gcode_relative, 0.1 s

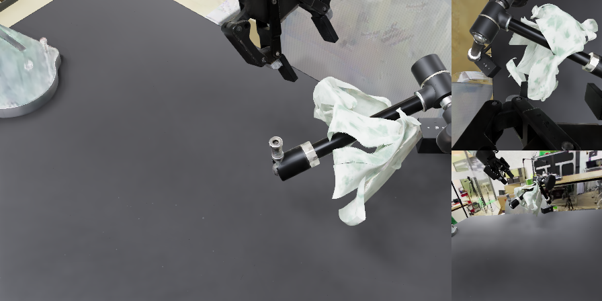R 690 72 258, 23 -51 -83, -96 2 -28, 63. Camera 215 -268 772, 45 46 -77, 71 -70 0

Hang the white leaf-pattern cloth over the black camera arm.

M2
